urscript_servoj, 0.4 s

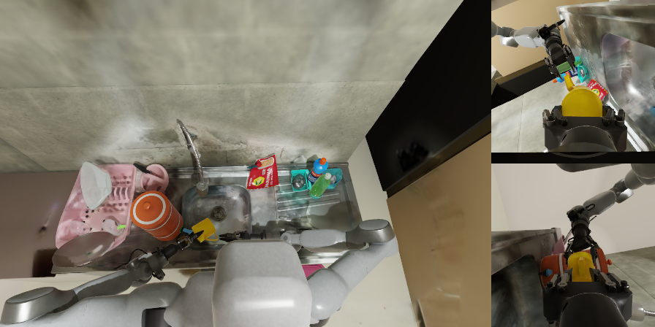R joints 4 32 -95 115 -42 10 39, 248 76 286, 8 100 2, 15 -3 99, 37. L joints 43 8 53 -123 66 18 -46, 278 170 290, 55 -82 -13, 27 33 -91, 77. Camera 31 -9 1378, 47 -3 -88, -4 -100 1
servoj([0.0612, 0.5566, -1.6544, 2.0105, -0.7277, 0.1683, 0.6735]) # right
rq_move(150) # right
servoj([0.7566, 0.1382, 0.9291, -2.1510, 1.1506, 0.3070, -0.8047]) # left
rq_move(36) # left

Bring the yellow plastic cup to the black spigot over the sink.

servoj([0.0508, 0.6464, -1.6260, 2.0003, -0.6927, 0.1267, 0.6443]) # right
rq_move(151) # right
rq_move(68) # left
